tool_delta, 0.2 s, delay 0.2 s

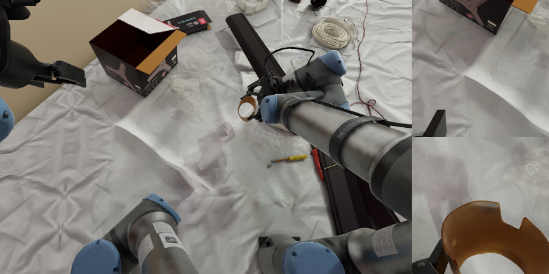R 150 618 427, -64 76 5, -27 -29 92, 78. L -318 341 305, -1 88 47, 100 1 2, 87. Camera 750, 0 89 45, 100 0 0

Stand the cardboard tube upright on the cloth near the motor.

R598428618516535519460
